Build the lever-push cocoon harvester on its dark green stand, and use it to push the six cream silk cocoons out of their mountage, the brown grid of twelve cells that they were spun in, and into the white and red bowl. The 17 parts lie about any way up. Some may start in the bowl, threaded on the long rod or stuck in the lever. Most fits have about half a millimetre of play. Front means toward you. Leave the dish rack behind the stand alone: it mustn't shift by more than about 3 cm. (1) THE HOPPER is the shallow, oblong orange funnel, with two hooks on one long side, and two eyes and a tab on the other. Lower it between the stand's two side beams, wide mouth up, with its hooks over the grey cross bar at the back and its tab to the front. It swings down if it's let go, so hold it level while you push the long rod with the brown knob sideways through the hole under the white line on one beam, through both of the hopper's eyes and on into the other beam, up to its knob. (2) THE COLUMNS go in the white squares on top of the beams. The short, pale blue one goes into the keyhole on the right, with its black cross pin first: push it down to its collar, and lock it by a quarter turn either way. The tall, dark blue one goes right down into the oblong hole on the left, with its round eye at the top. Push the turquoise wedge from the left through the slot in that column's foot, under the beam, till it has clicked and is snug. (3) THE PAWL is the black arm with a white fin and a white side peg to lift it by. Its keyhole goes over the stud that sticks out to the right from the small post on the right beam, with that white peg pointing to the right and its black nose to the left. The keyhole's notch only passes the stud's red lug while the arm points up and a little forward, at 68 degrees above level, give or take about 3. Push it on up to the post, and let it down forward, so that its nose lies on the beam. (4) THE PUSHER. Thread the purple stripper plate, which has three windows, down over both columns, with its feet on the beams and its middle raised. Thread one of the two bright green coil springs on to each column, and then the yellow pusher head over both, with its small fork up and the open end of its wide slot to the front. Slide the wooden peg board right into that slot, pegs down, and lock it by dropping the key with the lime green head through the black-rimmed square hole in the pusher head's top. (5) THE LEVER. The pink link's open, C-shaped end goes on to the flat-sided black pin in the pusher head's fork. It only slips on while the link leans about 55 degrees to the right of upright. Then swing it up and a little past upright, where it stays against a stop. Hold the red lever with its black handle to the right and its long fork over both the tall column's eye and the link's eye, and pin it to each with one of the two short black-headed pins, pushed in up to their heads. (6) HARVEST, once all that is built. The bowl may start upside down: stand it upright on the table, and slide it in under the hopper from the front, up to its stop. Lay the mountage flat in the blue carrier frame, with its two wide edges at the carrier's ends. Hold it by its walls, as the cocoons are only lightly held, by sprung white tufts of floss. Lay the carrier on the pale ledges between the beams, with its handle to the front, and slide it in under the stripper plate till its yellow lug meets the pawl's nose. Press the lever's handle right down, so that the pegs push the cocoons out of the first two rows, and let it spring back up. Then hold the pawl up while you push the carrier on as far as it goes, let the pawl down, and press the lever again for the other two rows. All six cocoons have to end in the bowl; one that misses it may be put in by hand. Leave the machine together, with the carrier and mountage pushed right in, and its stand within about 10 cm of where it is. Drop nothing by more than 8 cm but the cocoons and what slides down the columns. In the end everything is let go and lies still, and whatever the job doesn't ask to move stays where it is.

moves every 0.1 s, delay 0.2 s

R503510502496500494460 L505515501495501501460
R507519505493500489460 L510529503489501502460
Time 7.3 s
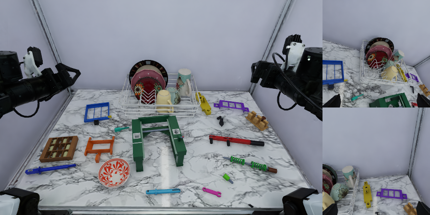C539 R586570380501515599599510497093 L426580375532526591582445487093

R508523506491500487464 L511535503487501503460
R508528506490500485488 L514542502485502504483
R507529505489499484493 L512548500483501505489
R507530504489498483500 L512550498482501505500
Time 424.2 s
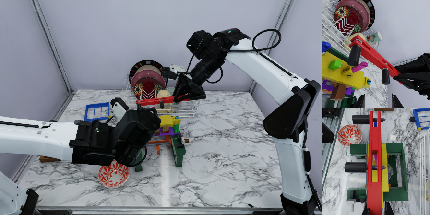C539 R512599371438578491487502599016 L494597352524522595551415507033

R484500498503499503490
R486500497502499503490
R485498498503500503490
R485498498502500503490
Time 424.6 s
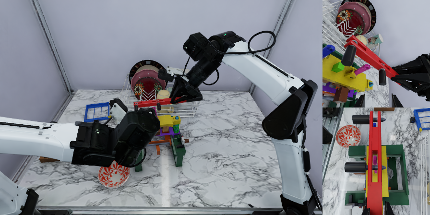C539 R510600371438578491487502599016 L493598353522522595552415507033

R485498497502499503490
R487497497502499503490
R489496498503499503490
R490495498503499503490
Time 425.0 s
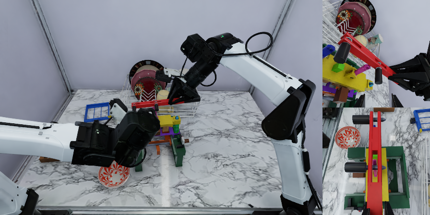C539 R508602371438578491487502599016 L493598353522522595552415507033

R491495497503499503490
R491494497502499503490
R492494496502499503490
R493492497502499503490
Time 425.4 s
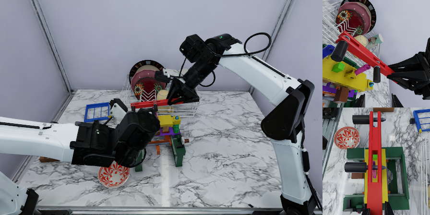C539 R507602371438578491487501599016 L493598352522522595553415507033

R496493498502499502490
R499494499
R500494499
R500494500
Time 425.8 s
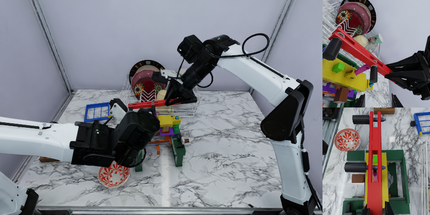C539 R505602370437577491487500599016 L493597352522522595553415507033

R500494500
R500494500
R500495499
R501498499
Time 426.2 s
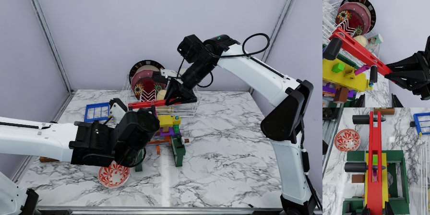C539 R505601370437577492487500599016 L493597352522522595552415507033

R501500499
R501501499
R501500498
R501501498
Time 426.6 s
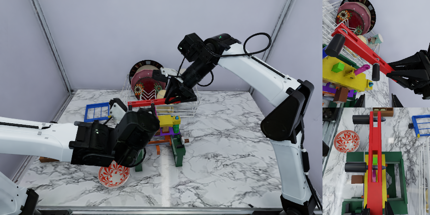C539 R505600371436577492487499599016 L493597352522522595552415507033

R501501499
hold
L501502510
L501504519500501499500
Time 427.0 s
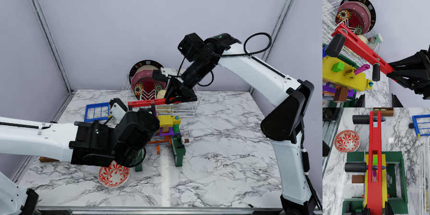C539 R505600370437577492487499599016 L493597352523522595552415507033

L501505521
L501506524
L504504521
L505505518501501500500
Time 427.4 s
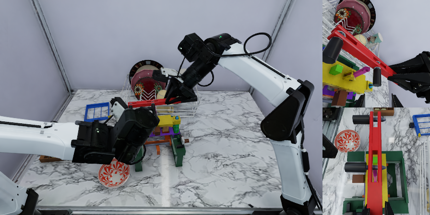C539 R505601370437577492487499599016 L493598355524522595552415507033

L506508517
L506509516
L506509516
L504508514
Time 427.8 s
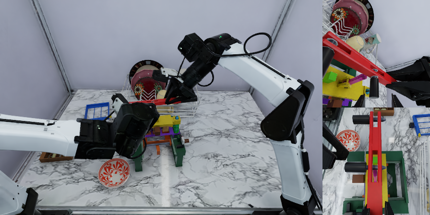C539 R505601370437577492487499599016 L494598360526521594550414505033

L504507514
L504506514
L504506514
L503505512
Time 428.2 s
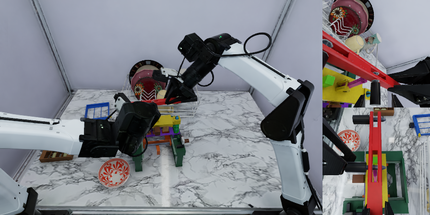C539 R505601370437577492487499599016 L494599362526521594551414505033

L503503509
L502502508
L502502508
L502502508
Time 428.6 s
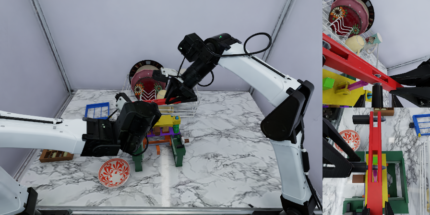C539 R505601370437577492487499599016 L495600363526521594551414505033

L502502507
L502499504
L502495502
L501493501
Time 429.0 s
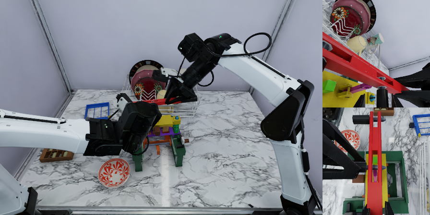C539 R505601370437577492487499599016 L495602364525522594553415506033

L501494501
L500497500
hold
hold
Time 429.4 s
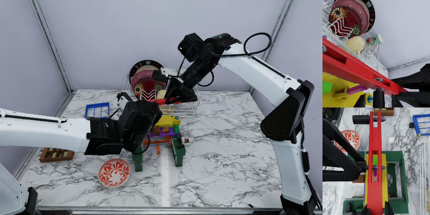C539 R505601370437577492487499599016 L495601365525521594552415506033

hold
L499499500500500500467
L499499500500500500467
L500499500500500500483
L500499499500500499489
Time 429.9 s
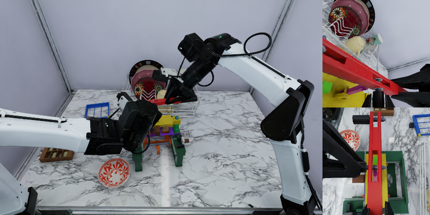C539 R505600370437577492487499599016 L495601365525521594552415506015

L500499500500500499489
L500499499500500499489
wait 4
L501499497
L502499494
L502499492
L501499491
L501500489
L501500487
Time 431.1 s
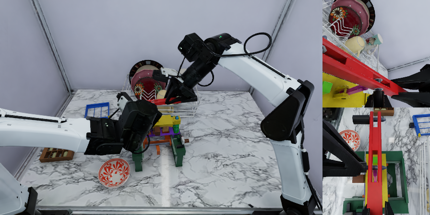C539 R505600370437577492487499599016 L495601364525521595551414506012

L501500485
L501500485
L501500487
L500500487
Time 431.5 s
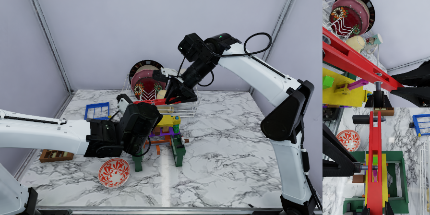C539 R505600370437577492487500599016 L496601362524521595551414506012

L500499486
L500499487
L500499487
L499499488
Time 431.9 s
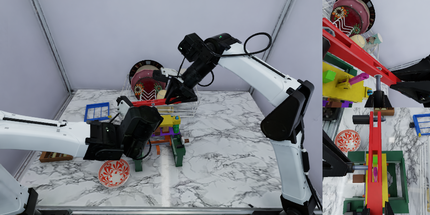C539 R505600370437577492487500599016 L496601360524521595551414506012

L497499491
L496499494
L494498496
L494497497
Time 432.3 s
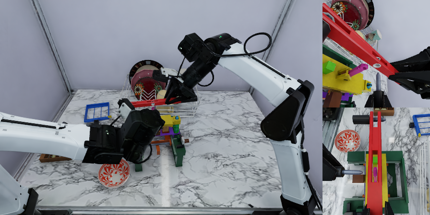C539 R505600370437577492487499599016 L498601357527521594551414505012

L494498497
L494498497
L495498498
L496499498
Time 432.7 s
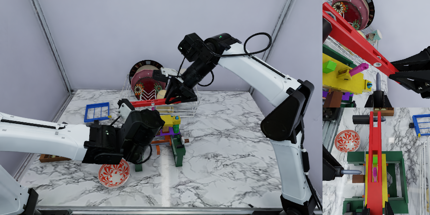C539 R505600370437577492487499599016 L497601357526521594551414505012

L498500499
hold
hold
hold
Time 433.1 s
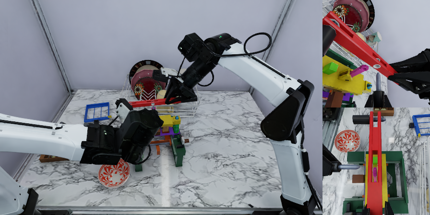C539 R505600370437577492487499599016 L496600356525521595551414506012

hold
R502502502 L501503501
R504503504500499501490 L502504501
R505503504 L502505501
R504506503 L502506501
R505508502 L503508501499500500490
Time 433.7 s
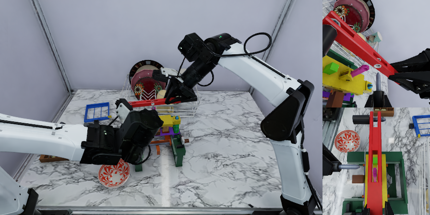C539 R505600370436577492486499599016 L496600356524521595551414506012

R505508501 L504510501
R505505501 L504512502
R505500501 L505513502
R505495500 L506515502499499501490
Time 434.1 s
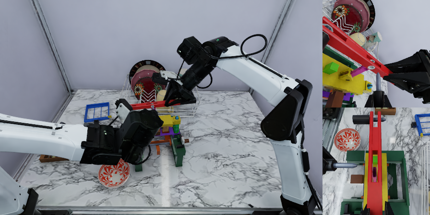C539 R505604371437577490485500599016 L496600356524521595550414506012

R505493500 L505515502
R506493500 L505514502
R506493500 L504510502
R505493499 L504509501
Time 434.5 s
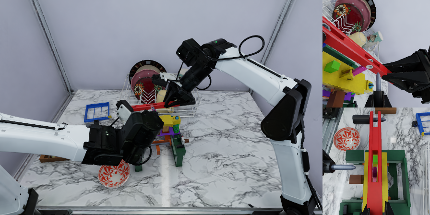C539 R505605371437577490484500599016 L496602356524521595550414507012

R503494499 L504509502
R500498499 L504509501
R499502499 L503508501
R499504500 L502504501
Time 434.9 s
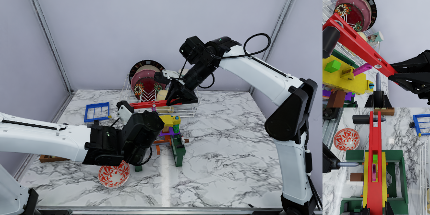C539 R506602371436576492485499599016 L497603357524522595551414507012

R499503500
R499503500
R499503500
R499503500
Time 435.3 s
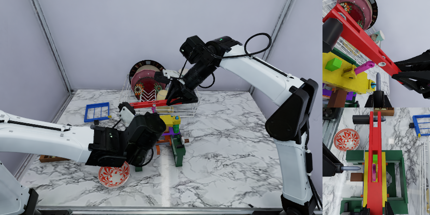C539 R506602371436576492485498599016 L497604357523522595551414507012

R499503500
R499503500
R500503500
R500503501
R500503501
R500503500
R499503500
R500503500
R500503501
R500502501
R500502500
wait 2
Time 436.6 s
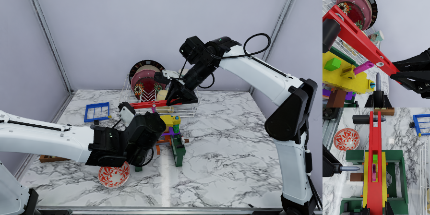C539 R506603371436576491485499599016 L498604357524522595550414507012

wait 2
R499499497501499500490 L499502501
R498499495501498501490 L499503501
R498500496 L499504502
R499500496 L500504501
R498499497 L500503501
R498498497 L501502501
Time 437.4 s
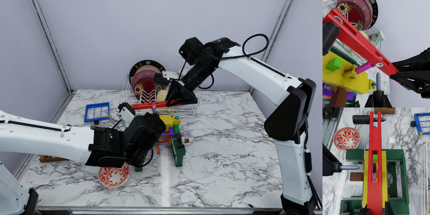C539 R506604371437577491485500599016 L497605357523522595551414507012

R498498498 L501502502
R498499498 L501502502
R498498498 L501502502
R497497498 L501503502
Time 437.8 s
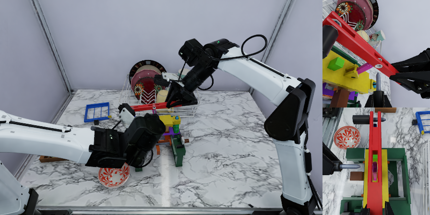C539 R506605371437577490485501599016 L497605357523522595551414507012

R498496498502499502490 L501502503
R498496498502500502490 L501503503
R498496498502500502490 L500503503499500500490
R498497498502500502490 L500503503
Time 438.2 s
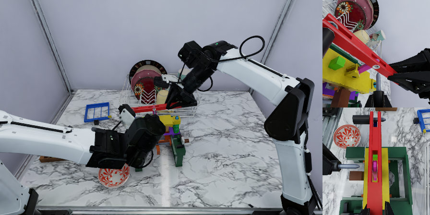C539 R506607371438577489485501599016 L497606357523522595551414507012

R499497498503500502490 L500503503
R500497498503500501490 L500503504
R501498497 L500504504
R501496498503500501490 L500504504
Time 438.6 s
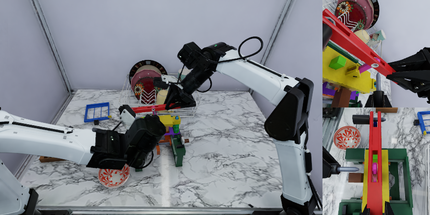C539 R505608371436576488484502599016 L497607357523522595551414507012

R502496497503500501490 L500503504
R502496497503501500490 L500503504
R503495497503501500490 L500502504
R503494497503501500490 L500502503
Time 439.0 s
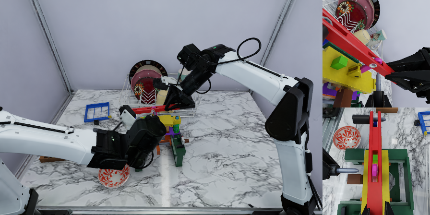C539 R505609371436576488484502599016 L497607357523522595552415508012

R503494497503501499490 L500501503
R503494497503501499490 L500501502
R503494497503501499490
R503494497
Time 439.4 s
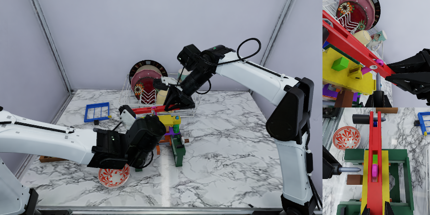C539 R505609371435575488484501599016 L497608358522522595552415508012

R503495499
R501496500
hold
hold
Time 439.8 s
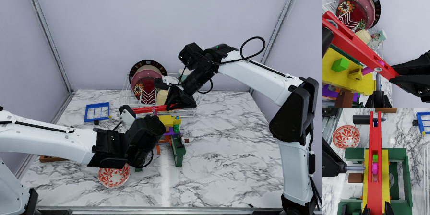C539 R506608370436576491484499599016 L497608358523523595551415508012

R498501499
hold
hold
hold
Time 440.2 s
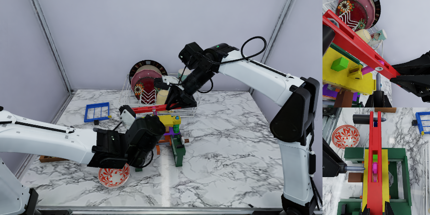C539 R506607370436577491484498599016 L497608358523523595551414508012

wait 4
L500499501501499500490
L499498501
L499498502
L499498503
L499499503
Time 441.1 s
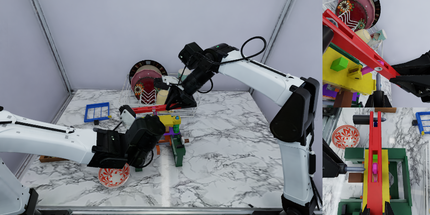C539 R506607370436577491484498599016 L497608358523523595551414508012

L499499503
L499499502
hold
hold
